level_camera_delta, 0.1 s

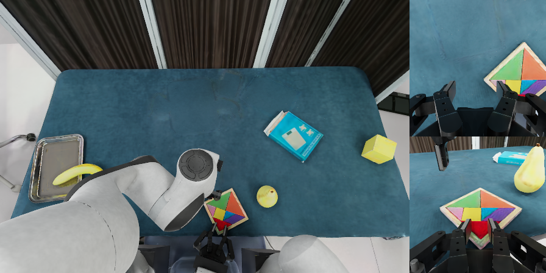R 39 840 30, 28 42 86, 95 -1 -30, 27. L -26 770 140, -1 100 1, 95 2 -32, 60. Camera 866, -1 91 40, 100 1 0

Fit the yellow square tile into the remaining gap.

R500528489491501502499 L498498504498502499499
